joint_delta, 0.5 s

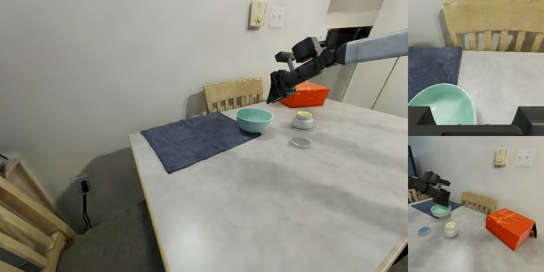R joints 5 139 125 -22 -6 4, 637 72 122, 79 16 -59, 12 -99 -11, 35. Camera 183 636 351, 76 -40 -51, -48 -88 -3

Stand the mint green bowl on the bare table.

R504578559509507505501
